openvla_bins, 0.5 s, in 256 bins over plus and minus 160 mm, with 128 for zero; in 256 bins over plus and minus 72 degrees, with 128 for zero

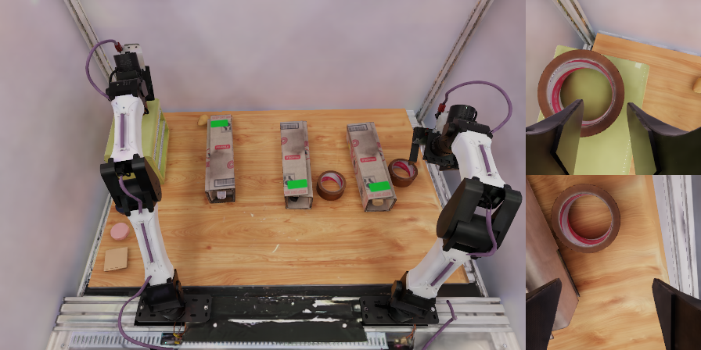R 499 -37 974, 13 9 99, 97 20 -15, 87. L -398 -259 1015, -33 -35 88, 94 -16 29, 42. Camera 951, -2 -55 -83

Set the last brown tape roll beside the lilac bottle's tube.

128 128 128 128 128 128 254 125 134 164 127 128 128 124
